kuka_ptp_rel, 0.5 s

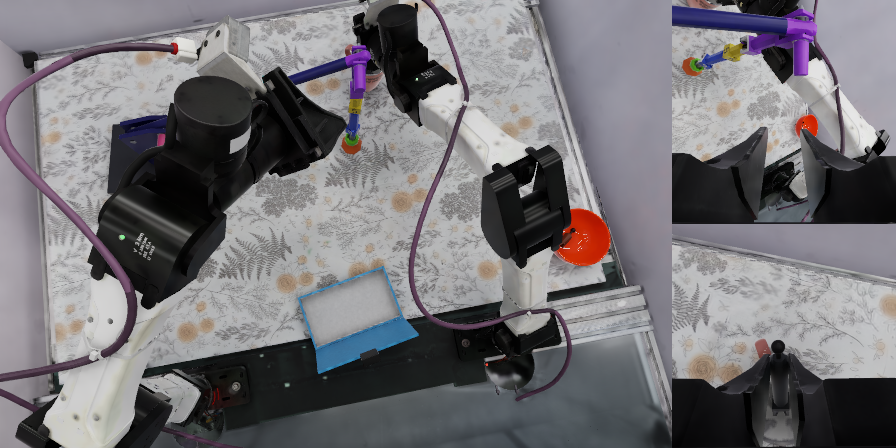R joints 16 129 100 2 3 2, 607 -132 117, 87 21 -45, 24 -97 1, 15. L joints -39 99 124 -55 5 -52, 327 -15 396, 63 -60 -49, -11 -70 71, 28. Camera 116 9 883, 18 -3 -98, -18 -98 0

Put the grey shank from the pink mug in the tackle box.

R: PTP_REL {A1 -0.02, A2 -0.04, A3 9.48, A4 -6.62, A5 0.02, A6 -0.02}
R: GRIP(0.0)
